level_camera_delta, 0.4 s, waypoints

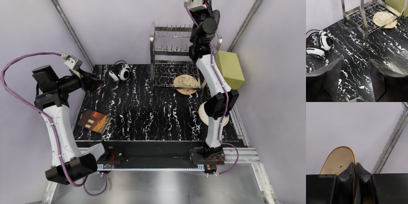R 246 273 686, 20 -55 81, 76 -44 -49, 6. L -272 471 410, 62 21 75, 77 -1 -64, 51. Camera 853, -1 86 51, 100 1 0

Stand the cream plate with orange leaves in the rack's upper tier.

R492522498500498496494
